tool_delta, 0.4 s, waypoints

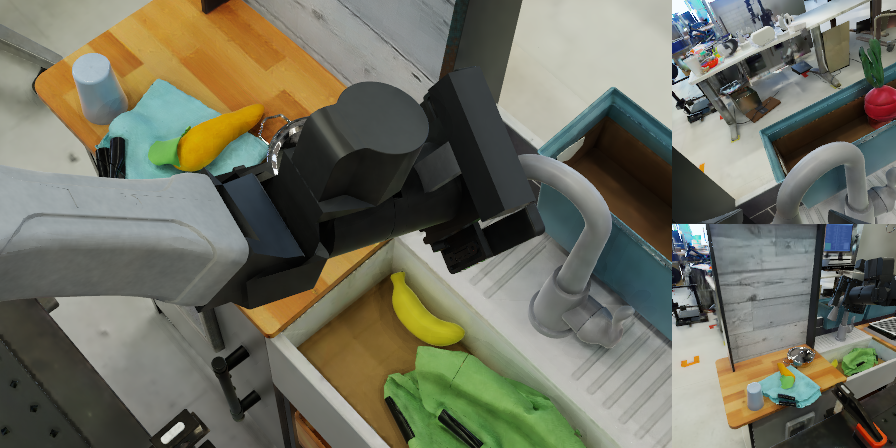R 127 639 383, 84 31 45, 36 31 -88, 74. Camera 822, 0 88 47, 100 0 0

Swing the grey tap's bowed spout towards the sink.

R475510515496495501500
